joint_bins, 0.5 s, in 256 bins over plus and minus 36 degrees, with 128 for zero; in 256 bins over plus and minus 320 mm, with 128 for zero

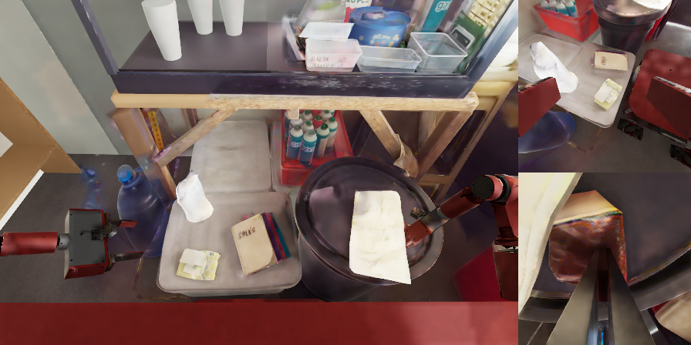R joints 118 -59 -89 -86 34 109 -31, 449 -497 20, 10 6 -99, 49 -87 -1, 0. L joints -76 -74 86 -138 -57 88 43, 379 338 132, 34 -69 -64, -90 -43 -1, 92. Torso joints 386. Base. Camera 94 -2 760, 64 0 -77, 0 -100 0

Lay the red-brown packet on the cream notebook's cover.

138 131 127 146 127 123 119 0 128 128 128 128 128 128 128 255 128 128 128 128
